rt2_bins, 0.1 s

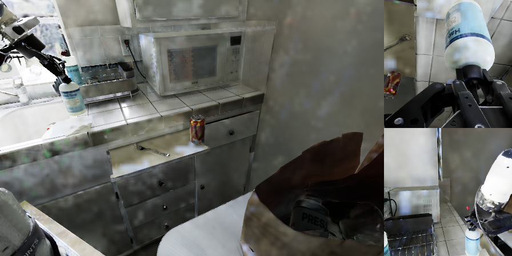R 405 357 397, 44 -22 -87, 45 89 0, 27. Camera 1 -410 576, 76 42 -50, 47 -88 -3

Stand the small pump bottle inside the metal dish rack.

0 128 128 128 128 128 128 254
